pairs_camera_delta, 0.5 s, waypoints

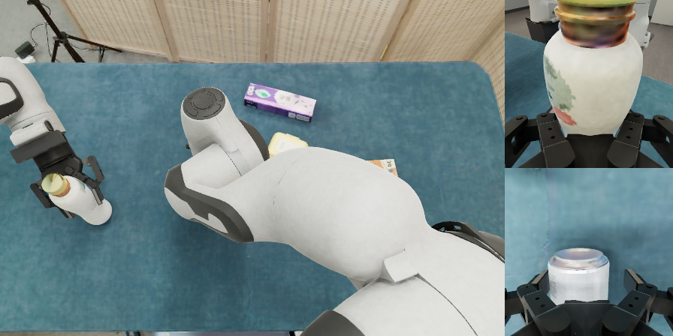R -79 23 872, -1 39 92, -1 92 -39, 85. L -362 82 775, 44 88 16, -86 47 -20, 55. Camera 850, 0 -37 -93

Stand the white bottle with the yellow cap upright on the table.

R: position x=-4 y=-6 z=+9 rotation rx=+0.7 ry=+0.6 rz=+0.1 grip=-45 | L: position x=+2 y=-2 z=+12 rotation rx=+0.1 ry=-0.4 rz=+0.2 grip=+30
